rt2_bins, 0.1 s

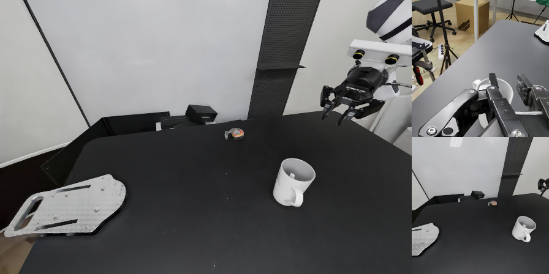R 539 60 255, -41 83 -37, 90 44 0, 30. Camera 270 463 475, 76 -20 -62, -25 -97 0

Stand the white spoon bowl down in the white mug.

0 128 128 128 128 128 128 170
